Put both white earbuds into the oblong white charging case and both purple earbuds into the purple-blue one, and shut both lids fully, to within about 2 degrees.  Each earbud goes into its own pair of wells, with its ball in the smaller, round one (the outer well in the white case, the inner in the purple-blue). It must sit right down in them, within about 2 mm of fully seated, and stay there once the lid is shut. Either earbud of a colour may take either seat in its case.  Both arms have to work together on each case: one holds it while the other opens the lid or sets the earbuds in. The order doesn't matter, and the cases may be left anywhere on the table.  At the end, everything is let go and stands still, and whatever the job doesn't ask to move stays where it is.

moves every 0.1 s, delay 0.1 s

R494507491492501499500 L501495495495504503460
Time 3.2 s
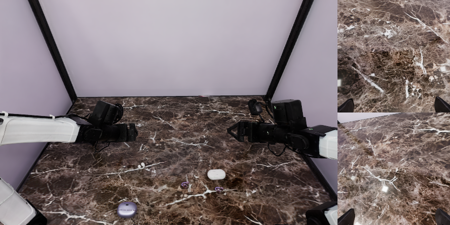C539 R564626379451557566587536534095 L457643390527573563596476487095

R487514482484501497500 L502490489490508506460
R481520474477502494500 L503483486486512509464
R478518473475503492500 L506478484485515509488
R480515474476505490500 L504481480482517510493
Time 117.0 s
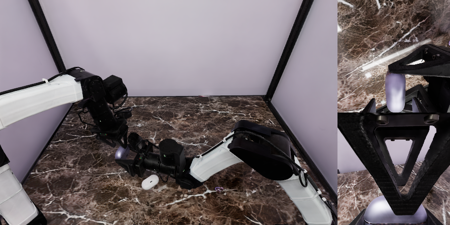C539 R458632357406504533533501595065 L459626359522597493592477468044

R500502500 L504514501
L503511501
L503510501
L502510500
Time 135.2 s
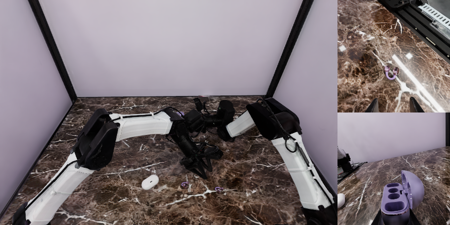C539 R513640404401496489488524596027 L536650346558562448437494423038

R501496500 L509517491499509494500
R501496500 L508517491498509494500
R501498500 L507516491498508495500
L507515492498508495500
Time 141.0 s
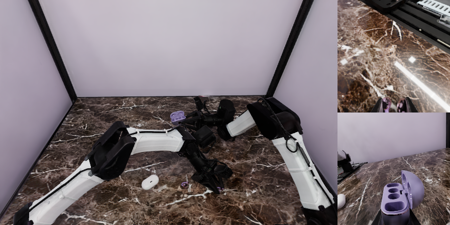C539 R513639404401496489488523597027 L546662337559558443430501429028

hold
hold
hold
L495487499499498502500
L491473499498497503500
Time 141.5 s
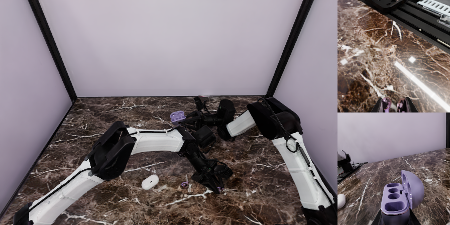C539 R513639404401496489488523597027 L546662337559558443430501429028

L478466498496491508500
L470459498494487512500
L475461500495488509500
R490500489500497500490 L482461506496487506500
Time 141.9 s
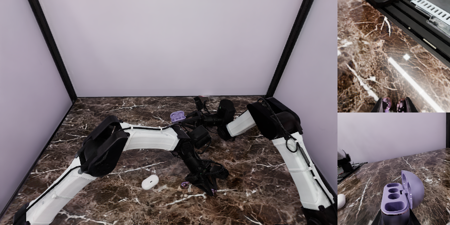C539 R513639404401496489488523597027 L538657335556562445436490424028

R480500477499494500490 L482470507495487507500
R472500466499491500490 L476478504494486509500
R472498467499491500490 L483479504495489506500
R470495465500490500490 L484475504496488505500
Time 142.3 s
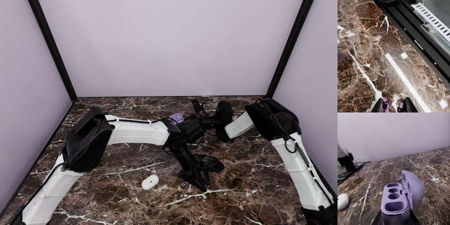C539 R508640398401496483483525595027 L530653335555566449447481418028

R472493466500491500490 L485471505496488505500
R471492463500490500490 L479472504495486507500
R475491469500492501490 L485474505496489505500
R473488467500491501490 L482475504496488506500
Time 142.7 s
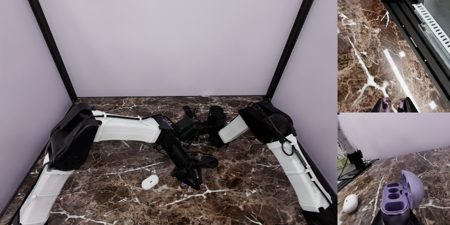C539 R502642389403497476476527593027 L525649335556568452456476414028

R472487467500491501490 L480477503495487507500
R470488463500491501490 L474478500494486509500
R474488469501492501490 L480478502495488507500
R473488468500492501490 L480477503495488506500
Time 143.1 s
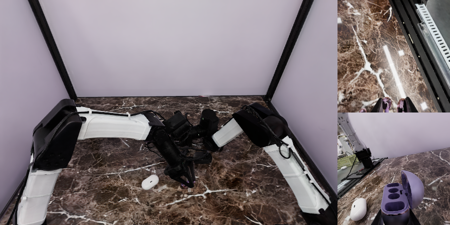C539 R494642380406497467468528591027 L519644335556571456468470410028

R473488468500492501490 L478479502494487507500
R470488465499491501490 L473481500493486509500
R473488471500493501490 L479481500494488507500
R480488482500496501490 L475477501494485508500
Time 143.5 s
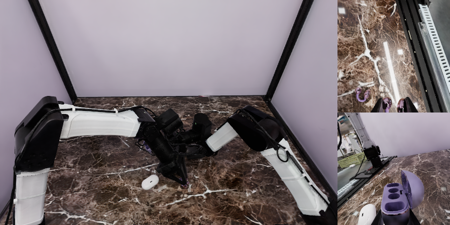C539 R487641370409497459460529587027 L513640335556573460480465408028

R488488496 L469476500493482510500
R493488504 L462475501491477513500
R494488505 L461472503491475513500
R494488505 L463475504491474513500
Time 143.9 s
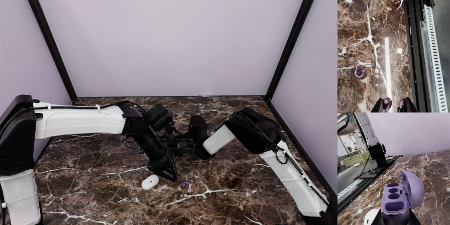C539 R485641365410497456457529585027 L503633335555577467502459409028

R494488505 L464479504490474514500
R494488505 L466483504489474515500
R496491503 L467484505489473515500
R497493501 L468486505489473514500
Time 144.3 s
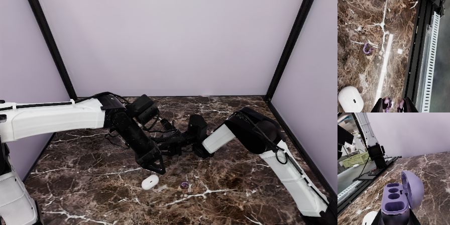C539 R484640367410496457458529586027 L494627337553581475528455415028

R498495499 L470485506490473514500
R499495499 L473486508490473514500
R499494498 L475487509490472514500
R499494498 L479486512491472513500
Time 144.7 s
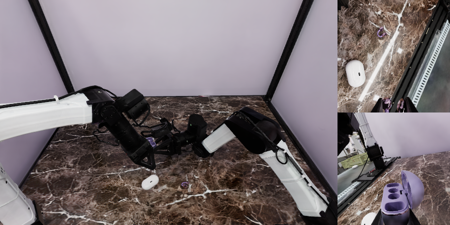C539 R484640367409496458458529586027 L486626339547586480554454429028

R499495498 L483482515493472511500
R499498498 L486480517494472510500
L488481517494472510500
L490484518494471510500
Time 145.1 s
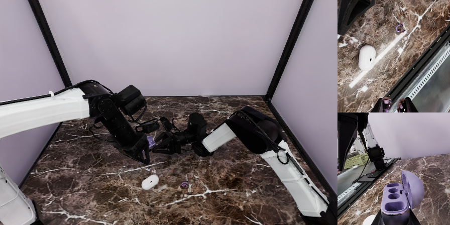C539 R483638367410496457458528586027 L481623343542590486574457448028

L491487519494471511500
R501502500 L493492521493471511500
R501502500 L495497523493471512500
L497501524493470512500
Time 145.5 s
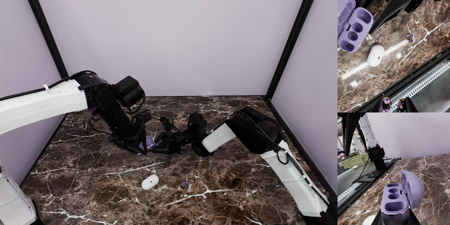C539 R483638367410496457458528586027 L480619348537593492588462471028

R501502500 L498502524494470512500
L499501524495469510500
L500500525496469509500
L499500525496469509500
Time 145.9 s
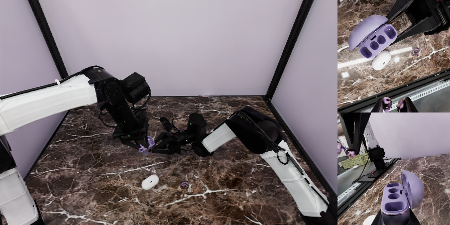C539 R483638367410496457458528586027 L480620353531595497595469493028

L500500526497469509500
L499501526497468508500
L498502526498468508500
L498504525498468508500
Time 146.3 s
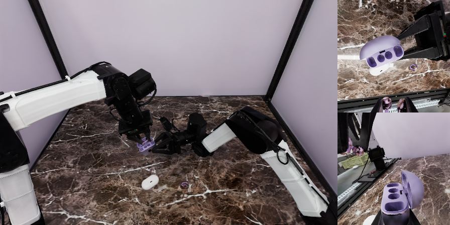C539 R483638367410496457458528586027 L482620360524597503594476523028

L499505526499468508500
L499511520499475506500
L498514514499483505500
L498515508499490503500
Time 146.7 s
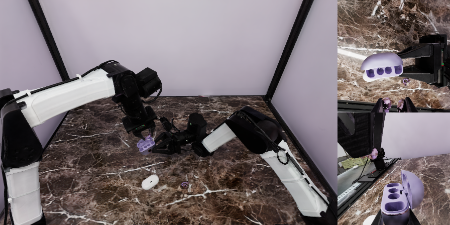C539 R483638367410496457458528586027 L482621366519598507588480543028

L500516507500493503500
L501517507500495502500
L502515507500496502500
L503515507500497502500
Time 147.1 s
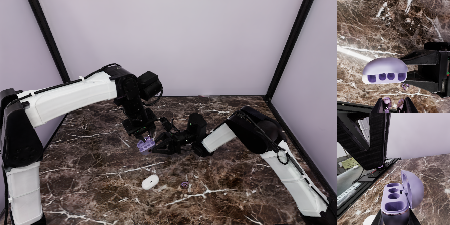C539 R483638367410496457458528586027 L482625366517598508585481549028

L503515507500497502500
L503514506500498502500
L502512505
L502510505
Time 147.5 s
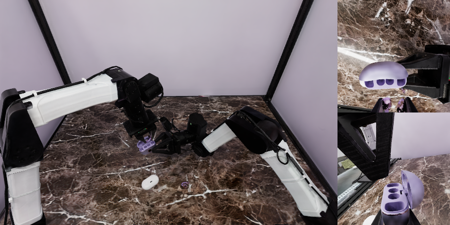C539 R483638367410496457458528586027 L483626367517598508585481550028

L501508504
L501508504
L501507503
L501504503
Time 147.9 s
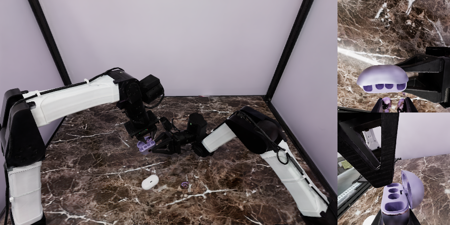C539 R483638367410496457458528586027 L483629367515599508585483550028

L501499502
L501496502
L501496501
L501496501
L501496501
L501496501
L501496501
L501496501
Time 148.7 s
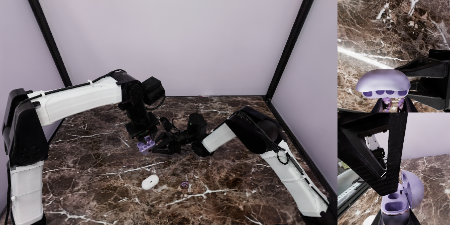C539 R483638367410496457458528586027 L483629368515599508585483551028

L501497500
L500498500
hold
hold
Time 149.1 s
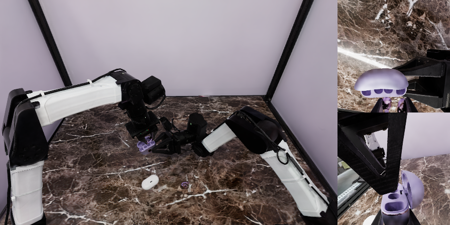C539 R483638367410496457458528586027 L483629368515599508585483551028

L501502501500499500500
L502505502500498501500
L502508502500497502500
L503511503500497502500
L503513502499498502500
L503516502
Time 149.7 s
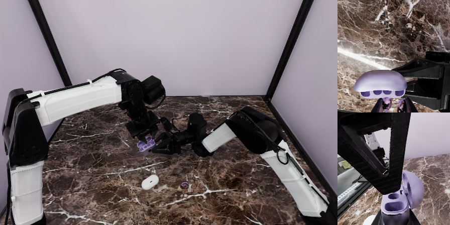C539 R483638367410496457458528586027 L483629369515598509583482553028

L502516501
L501515500
L500514499498500503500
L499514498498500503500
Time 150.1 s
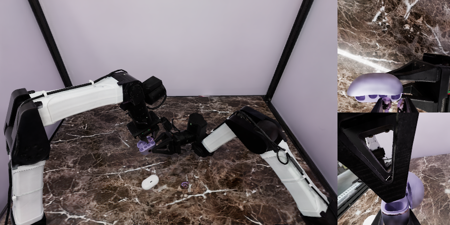C539 R483638367410496457458528586027 L484630370516598510583481553028

L498514497498500504500
L498513497498500503500
L498513497498500503500
L499512496498500503500
L499510496498500503500
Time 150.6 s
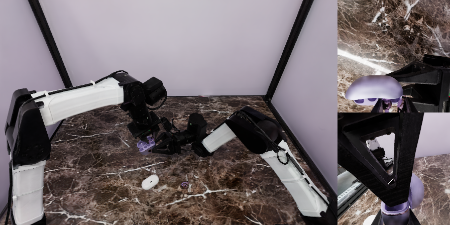C539 R483638367410496457458528586027 L484632370514598510583483553028

L499506497
L499502498
hold
hold
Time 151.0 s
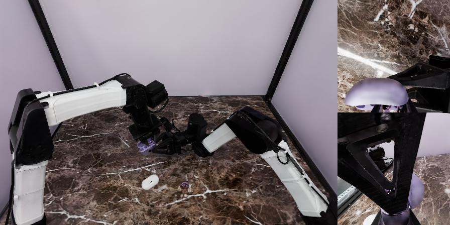C539 R483638367410496457458528586027 L484633369513599509583484553028

hold
L499499500500500500514
L499499500500500500508
hold
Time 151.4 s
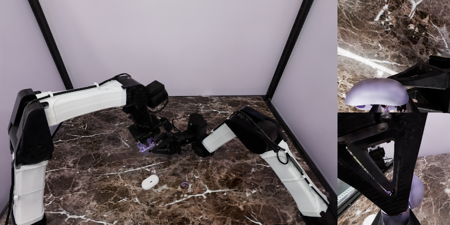C539 R483638367410496457458528586027 L484634369513599509583485553039

hold
hold
hold
hold
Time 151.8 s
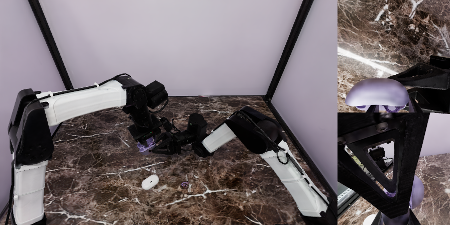C539 R483638367410496457458528586027 L484634369513599509583485553036

L500496498
L500493496502500501500
L503493492504500502500
L505493488506501503500
L507493486506501503500
R499499501 L506493487504501501500
R498497503 L507492488503500499500
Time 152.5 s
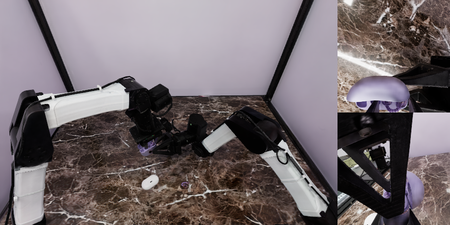C539 R484639366411496455456529585027 L484634367506599515585487552036

R498497504 L507491487502500498500
R498497504 L509491485503501498500
R498497503 L510492483503501498500
R498497503 L510493484503501499500
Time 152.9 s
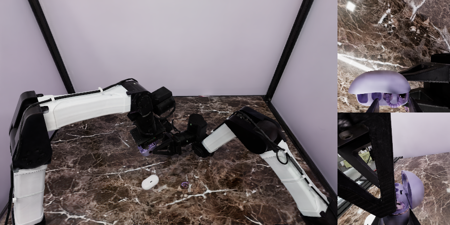C539 R484639366410496457457529586027 L485634365504598518585487551036

R499497501 L508492490502500498500
R500497499 L504490498502499497500
R500497498 L501490502503499497500
R501497498 L501490502503499498500
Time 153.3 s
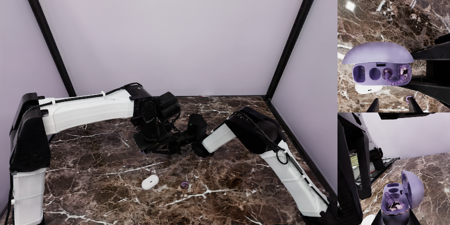C539 R483639367409496458459529587027 L488634361504598517586488550036

R501498498 L501490502503499498500
R501498498 L500490503503499497500
R500498498 L500490503502499497500
R500498498 L501491502502500497500
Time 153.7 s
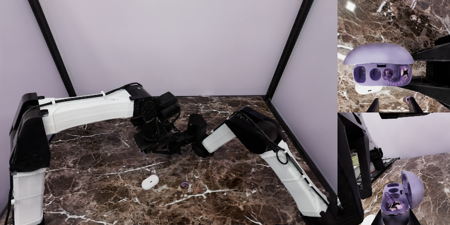C539 R483639367409496458459529587027 L488634361504598518586487550036

R500498498 L501493501
R500498499 L501497501
R500498499
R500498499
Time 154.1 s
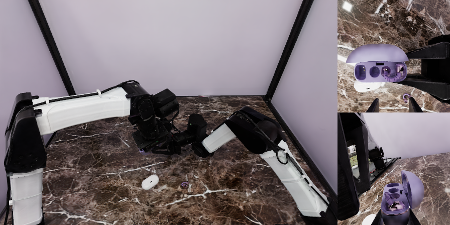C539 R483639367410496457458529586027 L488632362506598520585484550036

hold
hold
L499503502500500501494
L498504503500499500494
L497506504500499500488
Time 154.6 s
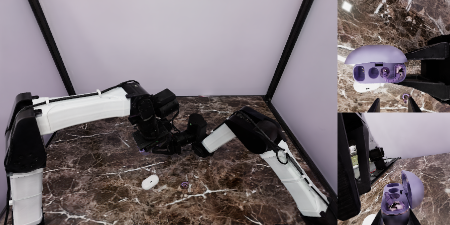C539 R483639367410496457458529586027 L488632362507598520585484550031

L496507506500499500488
L497505505500499500488
L498502504500499500489
L499502502500500500490
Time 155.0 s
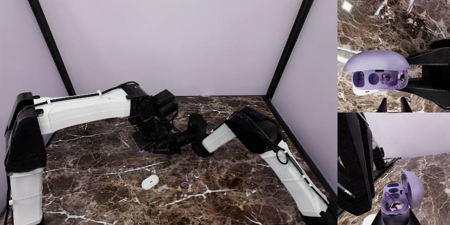C539 R483639367410496457458528586027 L487633363507598520584484551014

L499502501500500500492
L499502501500500500495
L498502501
L498501501
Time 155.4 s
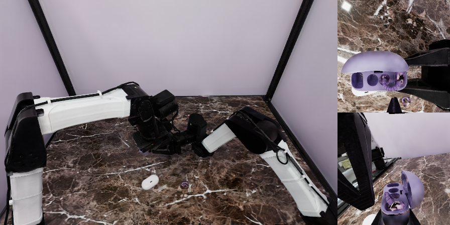C539 R483639367410496457458528586027 L487633363507598520584484551000

hold
hold
hold
hold
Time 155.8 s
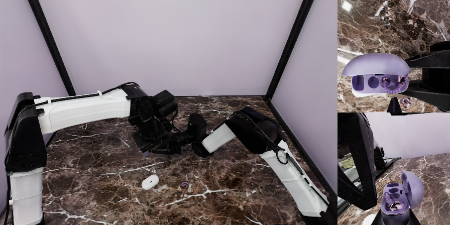C539 R483639367410496457458528586027 L487634363507598520584484551000

hold
L500498500
L500497500
L500498500
L500498500
L500498500
L500498500
hold
L500498500
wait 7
L499498503
L498499506
L496499508
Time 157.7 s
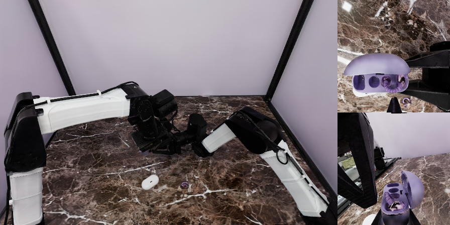C539 R483639367410496457458528586027 L487633364507598521584484551000

L495499508
L496499507
L496499506
L498500504
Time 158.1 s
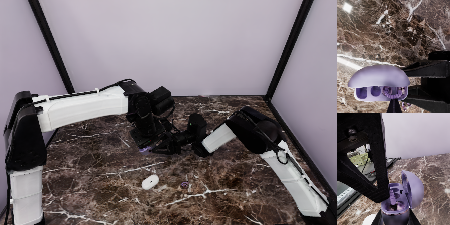C539 R483639367410496457458528586027 L485633367506598521584484552000

hold
hold
L502500498
L502500498
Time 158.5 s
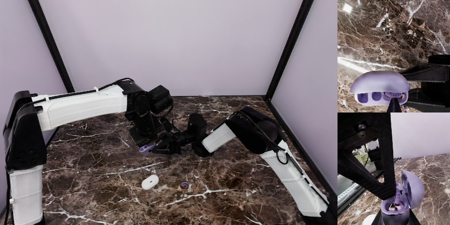C539 R483639367410496457458528586027 L484633368506598521584484551000

L502500498
L502500498
L502501498
L502501498
L501501499
hold
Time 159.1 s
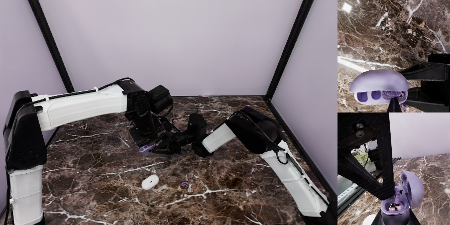C539 R483639367410496457458528586027 L484632367507598521584483551000

L502494494
L504487489
L505482488500506500540
L506481487499512501540
R507500512500503500490 L506486489498519502527
